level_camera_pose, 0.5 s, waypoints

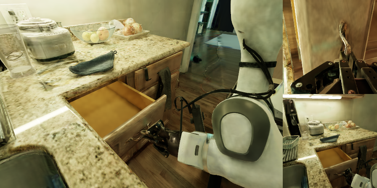R 14 385 294, -72 40 57, 29 91 -28, 10. Camera 261, 0 59 81, 100 0 0
R503596323428540557529591472010

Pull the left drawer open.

R516596312426541553530591471004
